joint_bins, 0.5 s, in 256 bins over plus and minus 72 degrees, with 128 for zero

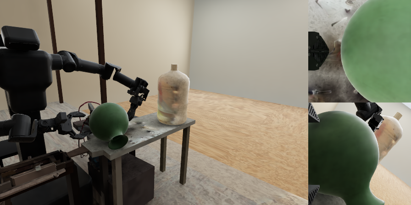R joints -18 -22 55 -105 -72 33 12, 264 228 147, -3 98 -20, 62 -14 -77, 108. L joints -151 104 -167 -62 20 -38 -82, 256 534 98, 2 -50 -86, -100 -3 -1, 0. Camera 1243 -222 571, -67 69 -27, 72 70 2

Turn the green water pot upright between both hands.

126 134 130 133 130 127 127 255 142 131 143 116 125 136 130 0
